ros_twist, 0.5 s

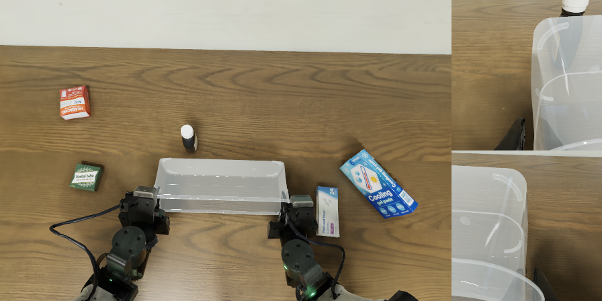R 298 -136 71, 94 5 -33, 6 -100 1, 6. L 300 174 73, 92 -8 -39, -8 -100 1, 6. Camera 160 4 765, 34 1 -94, 3 -100 0

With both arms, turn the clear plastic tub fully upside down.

right_twist: {linear: {x: -0.007, y: 0.001, z: 0.005}, angular: {x: 0.03, y: 0.03, z: -0.02}}
right_gripper: {position: 0.035}
left_twist: {linear: {x: -0.008, y: 0.002, z: -0.001}, angular: {x: -0.02, y: 0.03, z: 0.02}}
left_gripper: {position: 0.034}
